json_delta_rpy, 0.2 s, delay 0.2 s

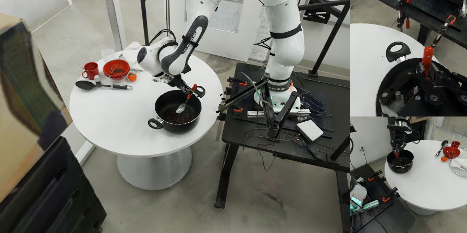R 384 96 191, -56 -33 -76, -56 83 6, 14. Camera 205 1025 1104, 17 -62 -76, -97 -26 -1

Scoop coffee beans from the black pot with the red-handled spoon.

{"arm": {"position": {"x": 1.3, "y": 1.2, "z": -15.3}, "rotation": {"roll": -0.4, "pitch": 0.9, "yaw": 0.1}, "grip": 0.01}}
